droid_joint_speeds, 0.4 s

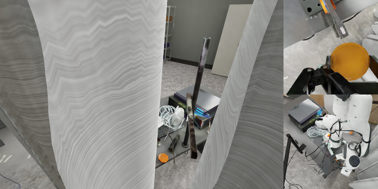R joints -63 -12 41 -168 21 151 -16, 263 -135 92, -11 7 -99, 43 90 2, 67. Camera 391 693 805, -41 -75 -52, -88 48 0

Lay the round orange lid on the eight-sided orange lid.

[0.84, 0.04, -0.11, 0.01, -0.08, 0.01, 0.05, 0.69]
